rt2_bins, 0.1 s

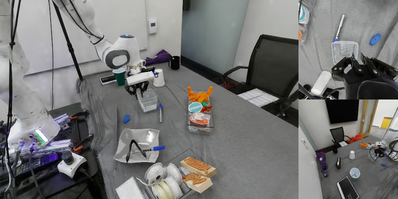R 507 10 100, 8 2 -100, -99 12 -8, 26. Camera 255 -726 608, 32 76 -57, 90 -43 -7

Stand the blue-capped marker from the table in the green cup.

0 127 127 134 128 128 128 177
